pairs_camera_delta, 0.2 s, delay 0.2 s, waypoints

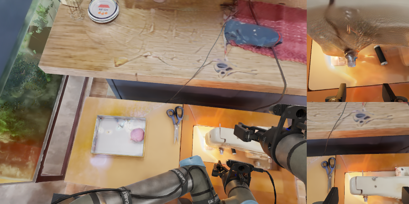R 294 74 552, 9 -15 98, 99 11 -7, 88. L 309 266 810, 18 -16 97, 98 16 -15, 55. Camera 985, -4 -35 -94

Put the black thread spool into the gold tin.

L: position x=+71 y=-1 z=+60 rotation rx=+2.1 ry=+2.2 rz=+3.4 grip=+1
